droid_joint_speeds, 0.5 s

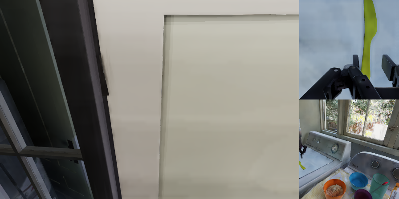R joints -8 -3 39 -148 2 145 116, 379 223 74, 0 -1 -100, 100 4 0, 40. Camera -187 -1413 1011, -18 86 -48, 98 21 0

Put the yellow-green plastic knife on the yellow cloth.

[-0.03, 0.02, 0.03, 0.00, -0.02, 0.01, 0.02, 0.55]
